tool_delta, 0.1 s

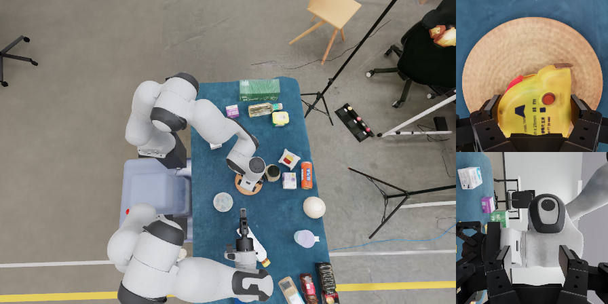R 65 1012 32, -4 -1 100, 1 -100 -1, 51. L 120 1231 218, 0 100 0, -90 0 44, 67. Camera 1258, 0 96 29, 100 0 0

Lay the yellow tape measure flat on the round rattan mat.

R500500500500500500499 L499498508500500500518
